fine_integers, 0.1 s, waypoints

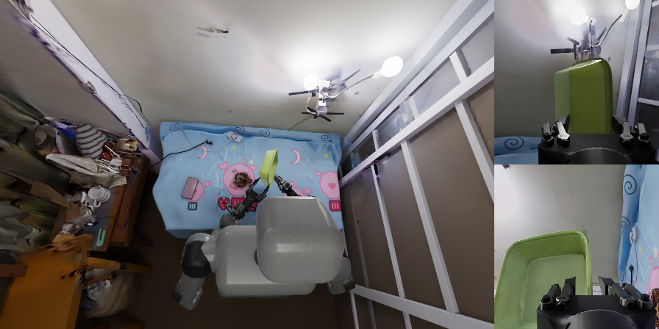R 425 -100 164, 74 66 15, 6 16 -99, 37. L 368 -35 243, 77 -62 10, -63 -76 15, 64. Camera 5 53 1412, 37 1 -93, 0 -100 0
42549,-9993,16394,-13016,6437,-6226,3740,36818,-3478,24310,17227,-4602,17976,6379

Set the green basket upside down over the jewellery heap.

41642,-13212,15865,-13106,6500,-6239,3810,36762,-3535,24261,17241,-4694,17969,2338
